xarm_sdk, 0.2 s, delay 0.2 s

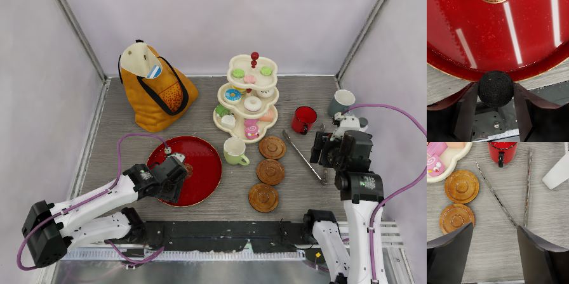R 211 -319 234, 82 -6 -57, -7 -100 0, 57. L 122 181 78, 36 -11 -93, -29 -96 0, 45. Camera -176 13 961, 50 2 -87, 1 -100 -2
right.set_servo_cartesian([211.4, -319.0, 234.1, 180.0, -55.0, -4.2])
right.set_gripper_position(557)
left.set_servo_cartesian([122.0, 181.1, 78.1, 179.8, -21.9, -16.7])
left.set_gripper_position(441)

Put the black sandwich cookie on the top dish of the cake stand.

right.set_servo_cartesian([211.7, -319.0, 234.4, 180.0, -55.0, -4.2])
right.set_gripper_position(558)
left.set_servo_cartesian([181.5, 130.2, 170.6, 180.7, -34.2, -18.5])
left.set_gripper_position(233)
